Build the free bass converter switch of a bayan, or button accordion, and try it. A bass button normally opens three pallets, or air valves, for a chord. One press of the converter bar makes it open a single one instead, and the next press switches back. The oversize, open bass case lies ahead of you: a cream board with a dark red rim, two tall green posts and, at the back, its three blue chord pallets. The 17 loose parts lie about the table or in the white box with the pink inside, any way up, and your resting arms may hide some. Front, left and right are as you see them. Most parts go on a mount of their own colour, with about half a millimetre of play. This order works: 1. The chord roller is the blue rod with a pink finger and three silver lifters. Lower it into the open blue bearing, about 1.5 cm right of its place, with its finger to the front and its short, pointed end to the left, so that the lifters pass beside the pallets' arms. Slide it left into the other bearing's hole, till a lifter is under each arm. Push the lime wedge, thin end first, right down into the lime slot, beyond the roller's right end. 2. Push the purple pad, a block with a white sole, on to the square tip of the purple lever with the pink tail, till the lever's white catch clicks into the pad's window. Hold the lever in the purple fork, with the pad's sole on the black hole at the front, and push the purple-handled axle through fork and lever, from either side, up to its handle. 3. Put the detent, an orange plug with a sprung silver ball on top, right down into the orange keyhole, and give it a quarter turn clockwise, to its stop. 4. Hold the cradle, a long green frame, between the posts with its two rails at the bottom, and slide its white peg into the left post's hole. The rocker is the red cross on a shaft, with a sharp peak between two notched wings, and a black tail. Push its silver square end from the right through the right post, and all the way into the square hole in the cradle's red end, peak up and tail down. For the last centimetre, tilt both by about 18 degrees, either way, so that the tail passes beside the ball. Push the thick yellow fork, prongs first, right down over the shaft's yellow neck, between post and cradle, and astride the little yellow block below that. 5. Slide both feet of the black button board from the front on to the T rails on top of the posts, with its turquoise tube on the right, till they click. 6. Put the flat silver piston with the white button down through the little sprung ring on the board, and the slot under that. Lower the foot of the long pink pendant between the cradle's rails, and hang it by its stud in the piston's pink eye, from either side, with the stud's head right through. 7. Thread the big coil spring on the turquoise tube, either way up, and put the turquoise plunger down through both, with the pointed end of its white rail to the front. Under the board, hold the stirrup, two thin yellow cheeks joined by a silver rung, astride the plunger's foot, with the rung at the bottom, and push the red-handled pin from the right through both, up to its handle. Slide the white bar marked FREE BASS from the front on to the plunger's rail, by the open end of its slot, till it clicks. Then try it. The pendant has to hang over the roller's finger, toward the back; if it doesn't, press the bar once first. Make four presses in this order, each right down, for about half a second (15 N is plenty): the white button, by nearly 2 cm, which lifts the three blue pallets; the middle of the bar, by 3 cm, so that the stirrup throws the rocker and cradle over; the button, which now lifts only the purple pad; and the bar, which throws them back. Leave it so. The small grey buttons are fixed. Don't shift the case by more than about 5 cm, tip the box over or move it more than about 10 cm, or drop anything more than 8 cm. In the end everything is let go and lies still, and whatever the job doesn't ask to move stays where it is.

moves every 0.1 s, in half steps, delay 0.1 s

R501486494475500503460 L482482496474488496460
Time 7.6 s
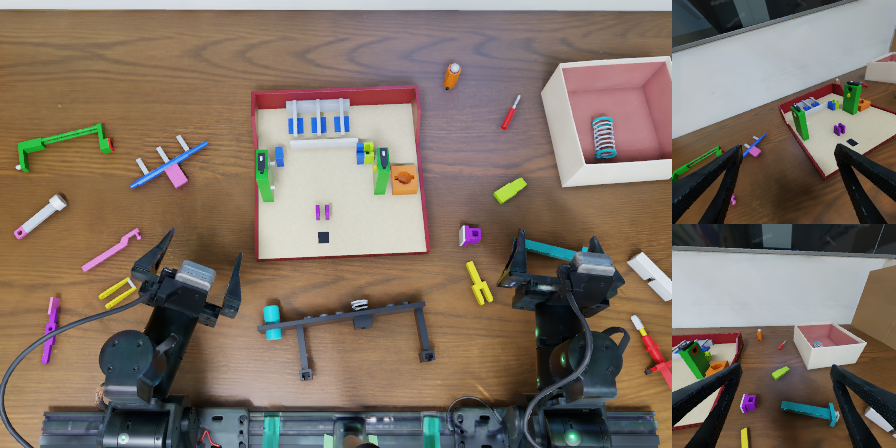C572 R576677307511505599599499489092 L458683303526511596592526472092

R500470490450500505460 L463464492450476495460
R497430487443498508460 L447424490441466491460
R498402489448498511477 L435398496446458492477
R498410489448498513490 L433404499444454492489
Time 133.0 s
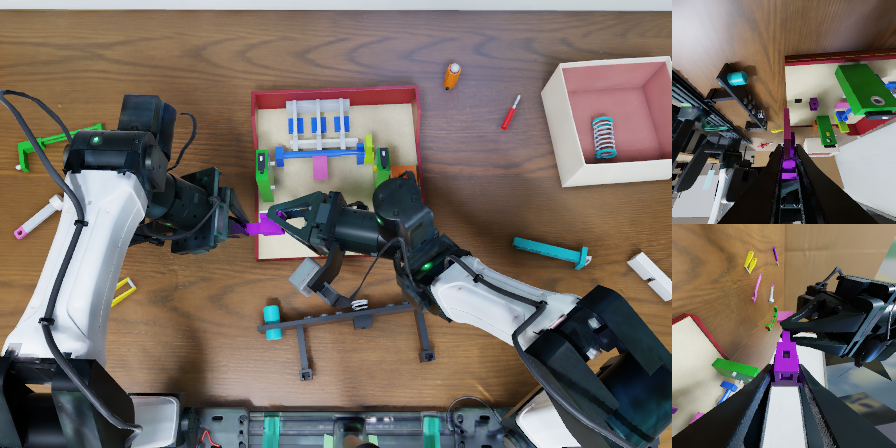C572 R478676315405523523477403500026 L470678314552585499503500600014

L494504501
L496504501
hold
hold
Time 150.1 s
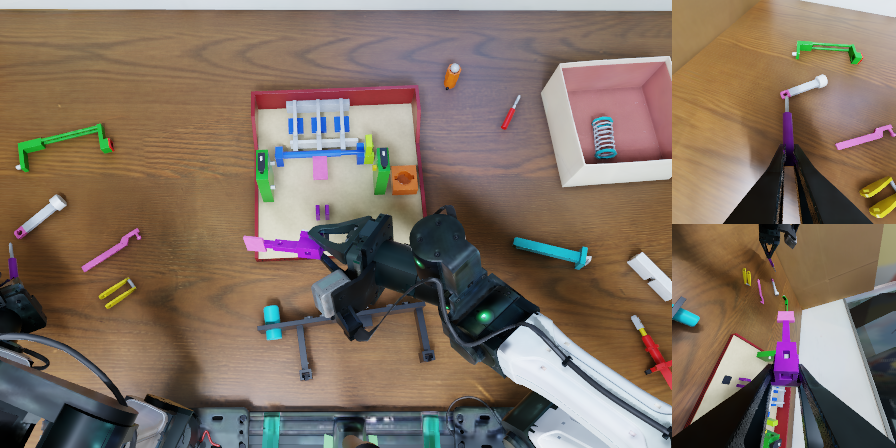C572 R493669305414535538488415551026 L385706298476565572595500531010

R539562511423570514490 L625454575504600528490
R532564523429576517490 L626458569509602525490
R526560530432580520490 L627458565515604524490
R517564536438584521490 L629462557520604519490
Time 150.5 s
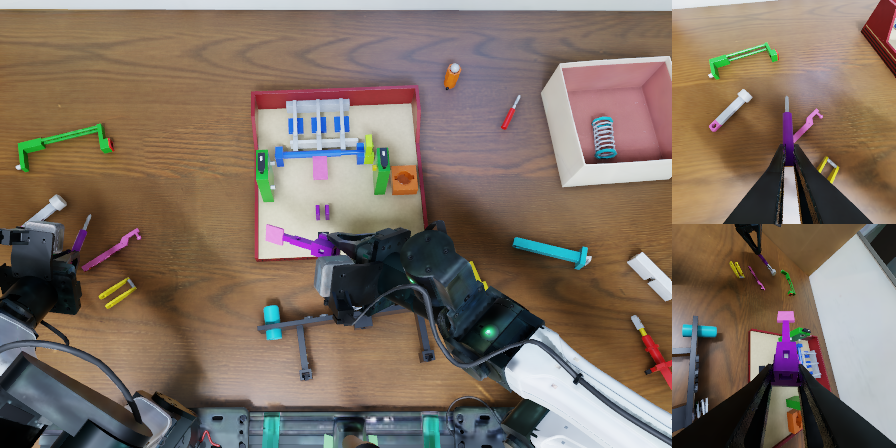C572 R499676306427546550514438578026 L406703306511568572598503482010

R511564543442586522490 L632468550523604515490
R501552551451592526490 L634470544530602511490
R498550555459594530490 L635468540535600508490
R495556552468598532490 L631470537537594500490
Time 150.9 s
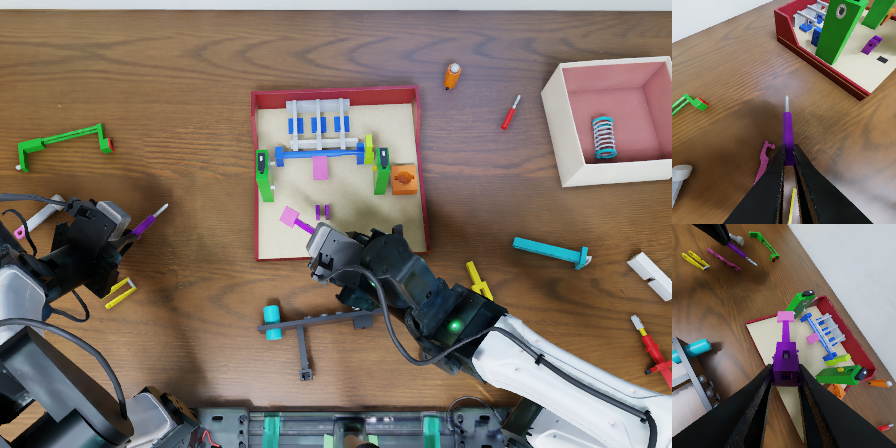C572 R500687310445558561550464579026 L426702311546566559575506434010

R495560548474600533490 L626474534540588497490
R492558543485600538490 L609482534538576494490
R493554541495602542490 L597488532535564491490
R497552534505596542490 L583496533531552490490
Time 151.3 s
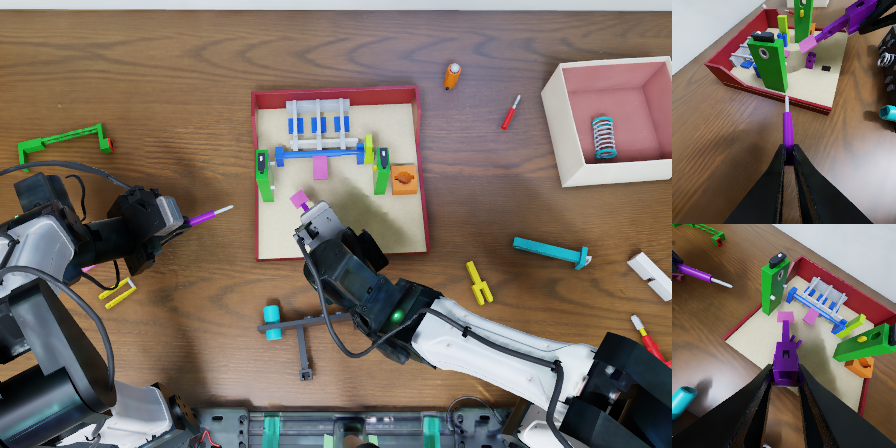C572 R497698315468562572584482552026 L443702316570559539539514409010

R499548531511590541490 L577504531527544488490
R505536524513568534490 L567508529523538487490
R506530518513550525490 L563510528521532488490
R508520512511530515490 L556506527521528488490
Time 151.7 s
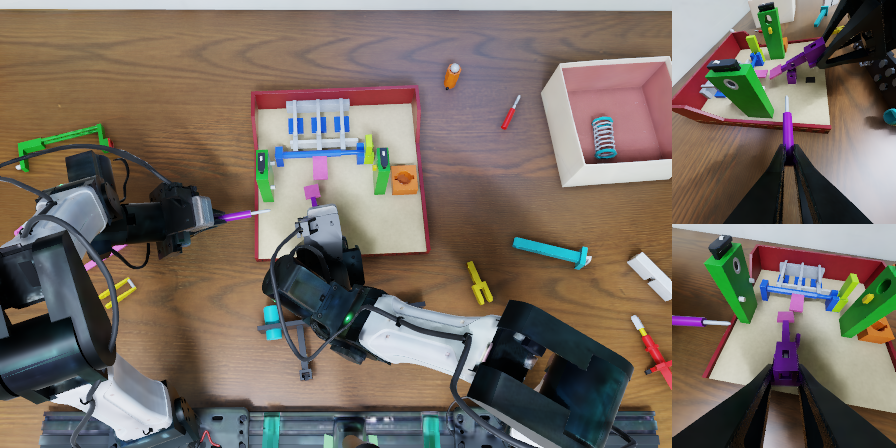C572 R496706317488557581599497517026 L454707320581554525518519403010

R505520507507518508490 L552506524517524489490
R503516505506510501490 L545514520515520489490
R503516503502508498490 L539522517514516491490
R504516501503506497490 L536518512510510490490
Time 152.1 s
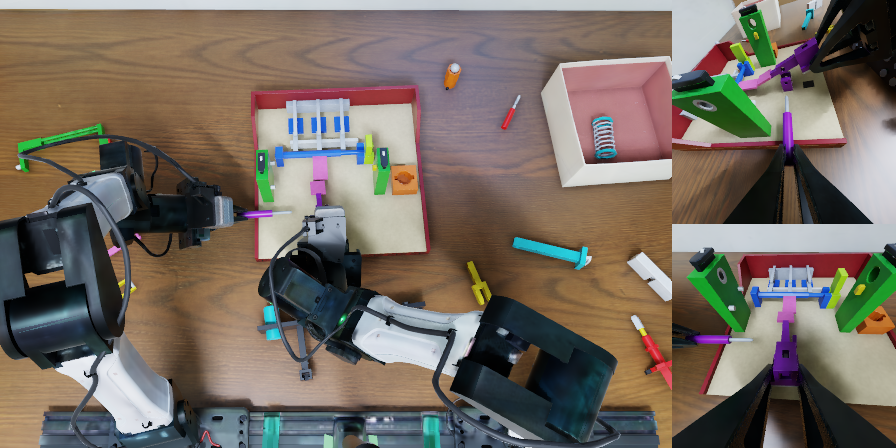C572 R496707318491554584600503508026 L461711323584551518507523403010

R504516501501504496490 L535510508508506492490
R504516501501504494490 L533500499502504490490
R502516500501504494490 L531500488494500490490
R502512500 L521500486494500490490
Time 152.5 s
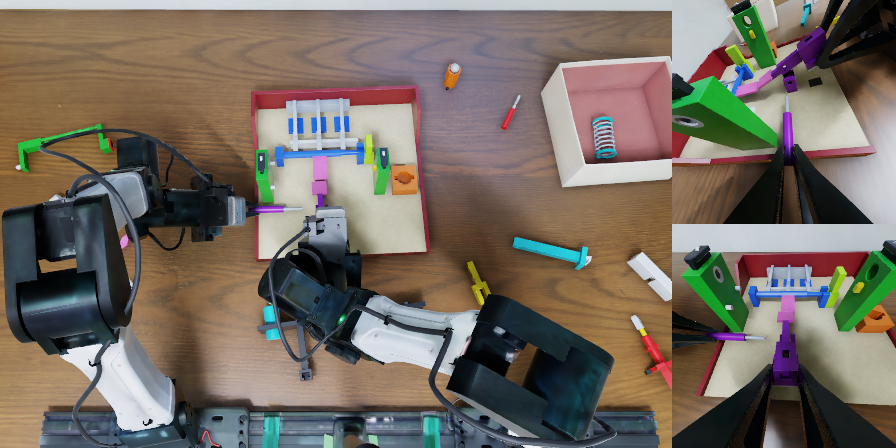C572 R497708319493554584600503507026 L465714327585549518503530405010

L516498485494500490490
L511494488496500491490
L511494488496500491490
L511494488498502491490
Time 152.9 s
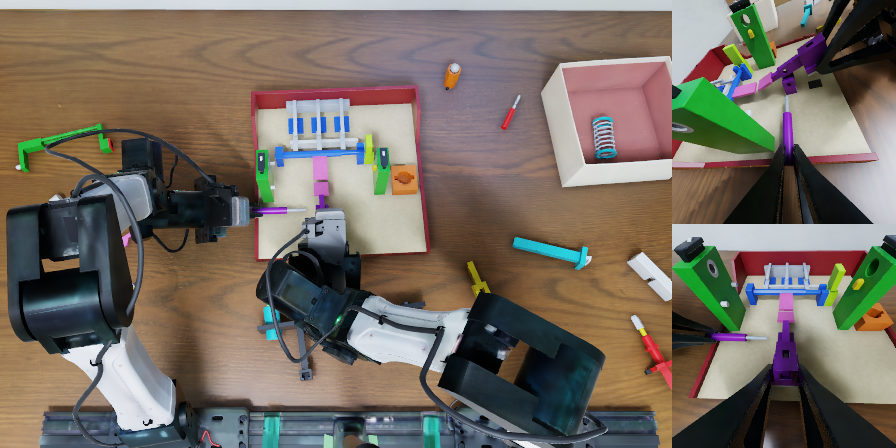C572 R497709319495553584600501506026 L466715326585549518504528404010

L511494488498502491490
L510494492499502494490
L508496493
L505498497
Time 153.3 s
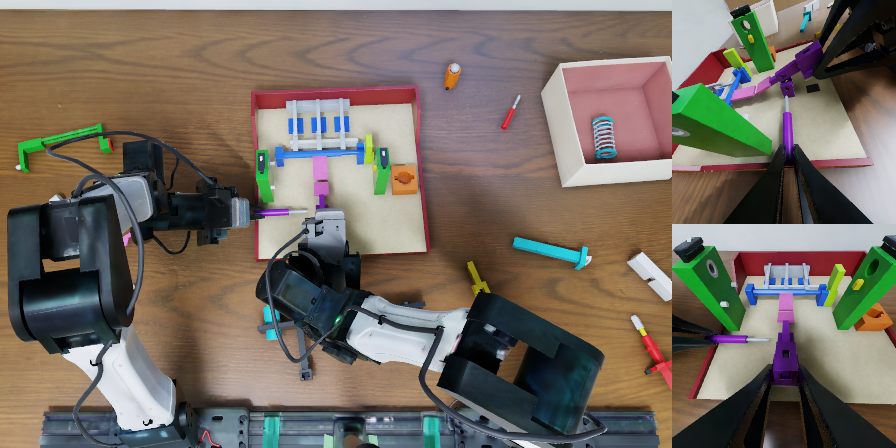C572 R497709319495553585600501505026 L467714325587547517504527404010

hold
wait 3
R500506500
R498512500502502500490
R498516500
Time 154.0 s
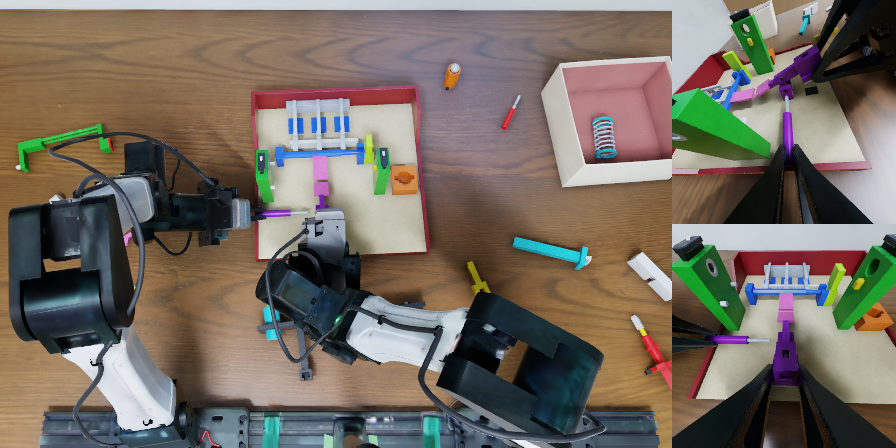C572 R497710319495553585600501506026 L468714325587546517504527404010

R500518500
R502516500
R502518498
R503516497
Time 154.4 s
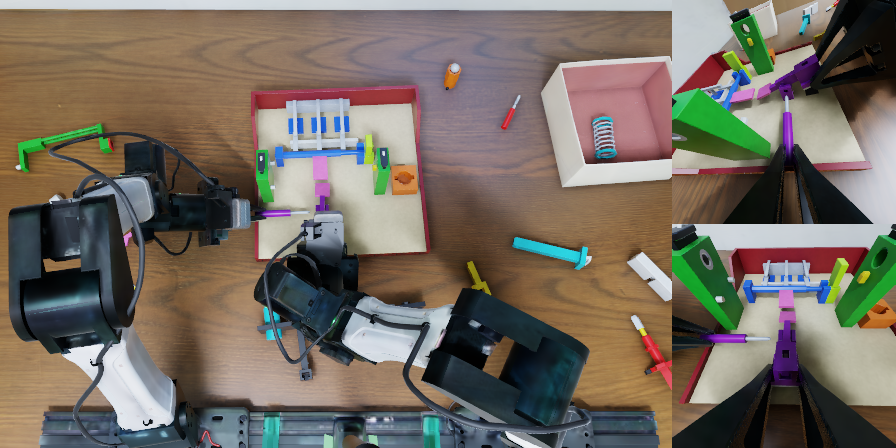C572 R496712319496552586600501504026 L468714325587546517504527404010

R503514495
R503512495
R503512495
R503512495
R503510495
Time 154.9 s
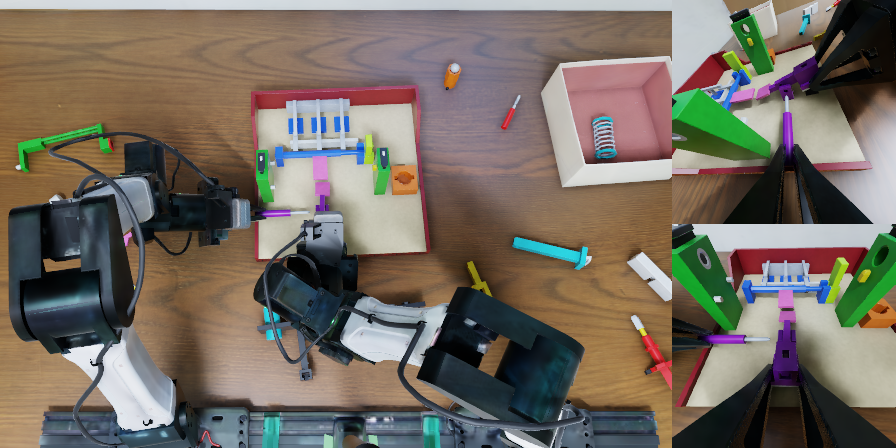C572 R496712319496551586600501504026 L468714325587546517504527404010

R503510495
R503510495
R503508495
R503504497
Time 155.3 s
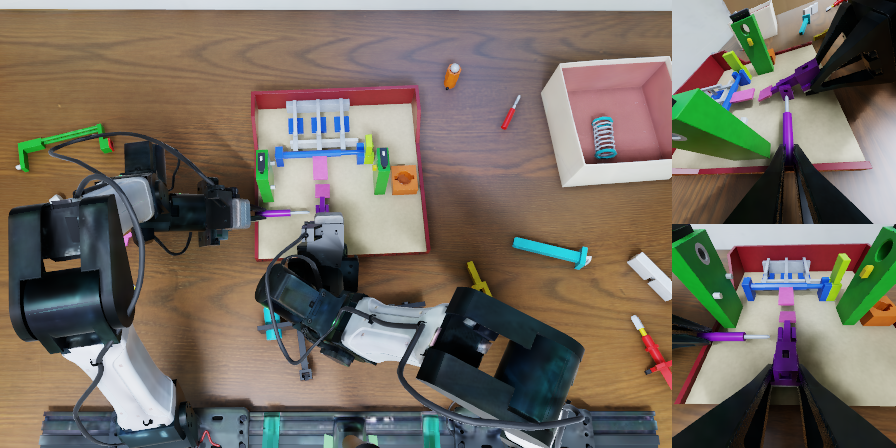C572 R496713319495552585600502504026 L468714325587546517504527404010

hold
hold
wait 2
L504500501
L508498502500500498490
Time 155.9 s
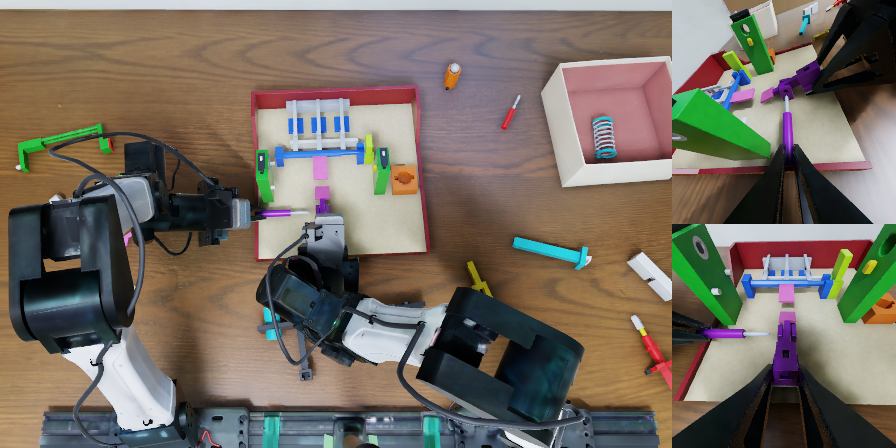C572 R497714319495553585600502505026 L468714325587546517504528404010

L511498498
L511498498
L509498498
L504496499
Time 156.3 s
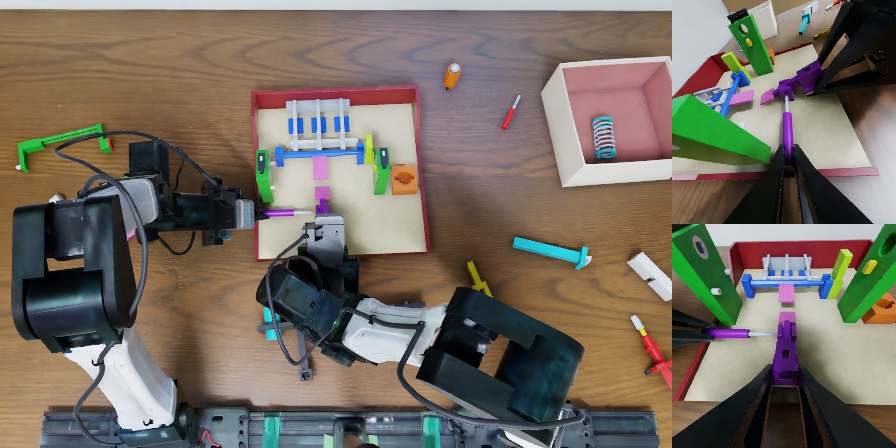C572 R497714319495553585600502505026 L469715325587546517504528404010

L502494498
L502494500
L502494500
L500494500
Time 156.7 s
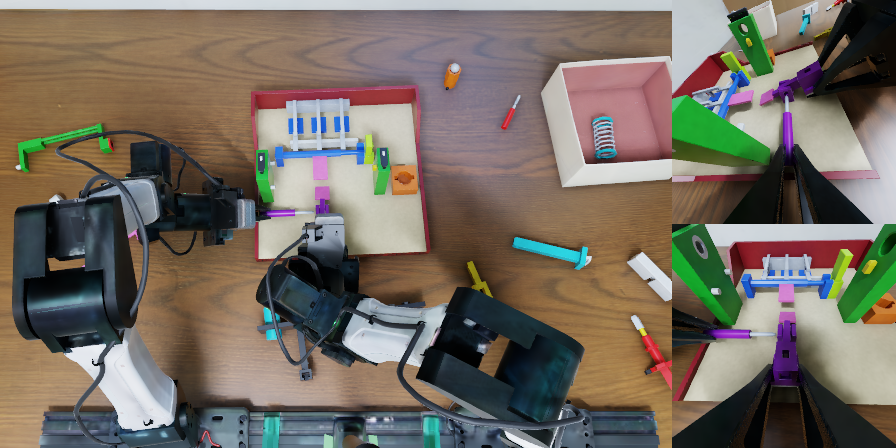C572 R497714319495553585600502505026 L470715325587546517504527404010

L500494500
L500494500
L500494500
hold
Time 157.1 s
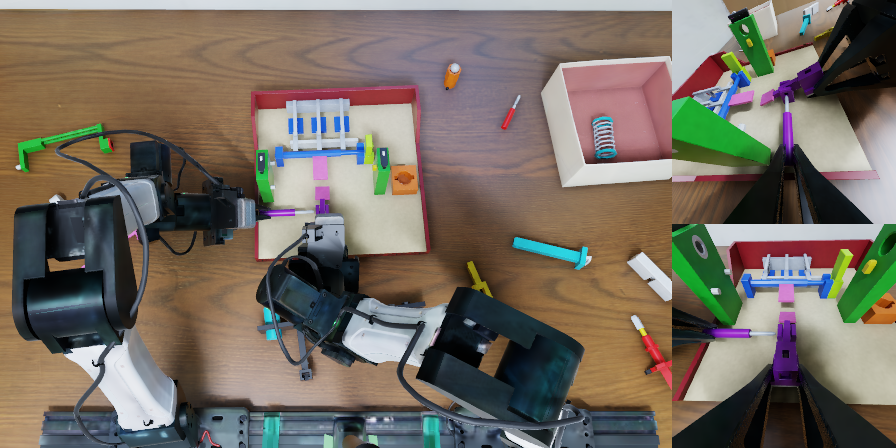C572 R497714319495553585600501505026 L470714325587546517504527404010

hold
hold
hold
hold
L500498500
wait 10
L498500500
L496502499498498498490
L496502499
hold
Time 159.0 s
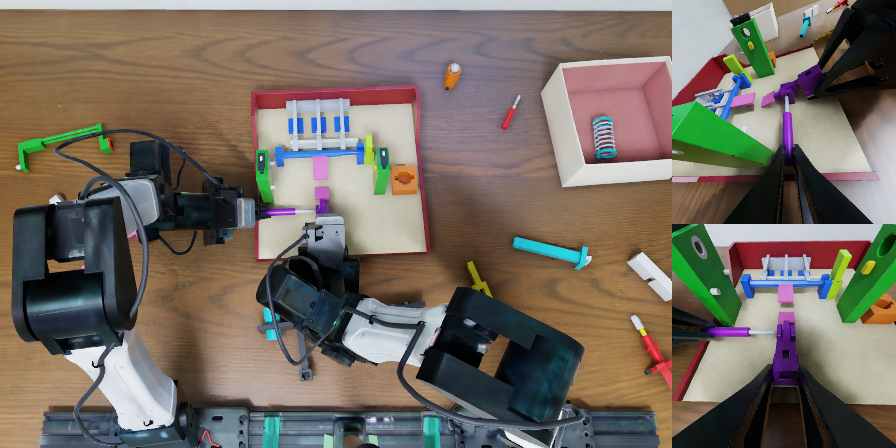C572 R497714319495552585600501505026 L470714325588545517504528404010

hold
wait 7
L502502500500502500506
L508502500
L512502503
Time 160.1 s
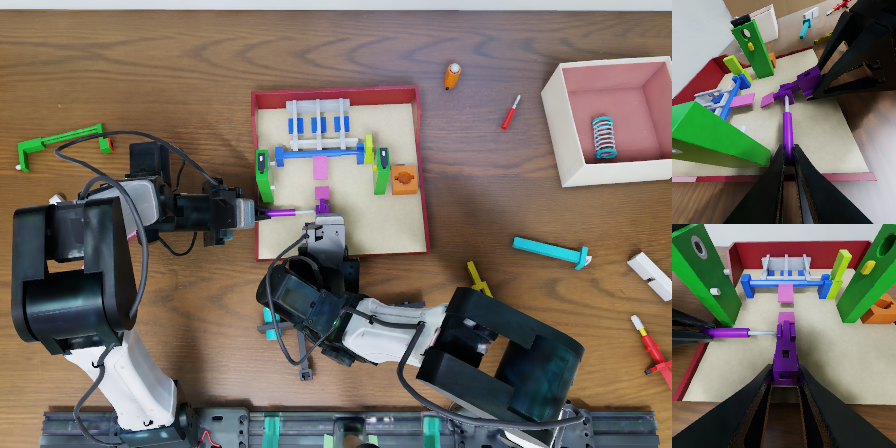C572 R497714319495552585600501505026 L470714325588545517505527404010

L514502501
L516502500
L519502498
L523500497
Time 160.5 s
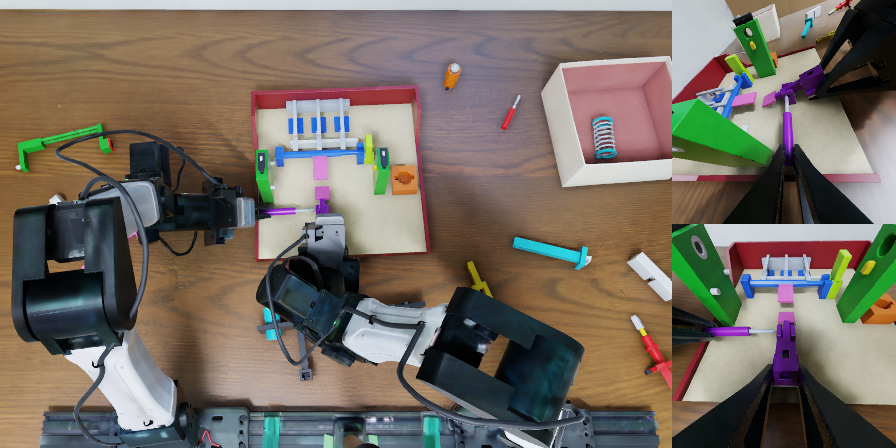C572 R497714319495552585600501505026 L470714325588544518506527404010

L523500499
L521498498
L515496499
L510496500
